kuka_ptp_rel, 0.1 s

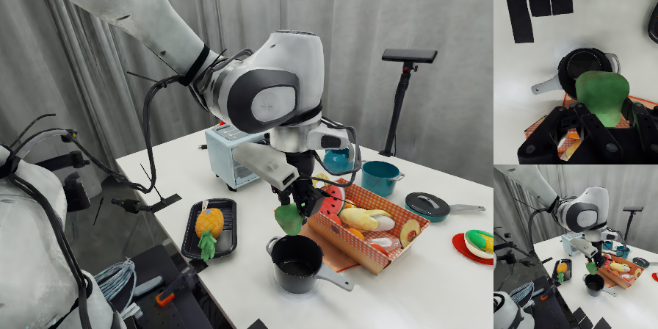R joints -9 -13 2 -151 1 139 -5, 414 -46 189, 0 0 -100, 4 100 0, 47. Camera 111 -339 557, 48 72 -50, 80 -59 -9

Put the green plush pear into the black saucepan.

PTP_REL {A1 -0.34, A2 1.39, A3 -0.14, A4 -0.89, A5 -0.06, A6 2.35, A7 -0.45}
GRIP(7.4)
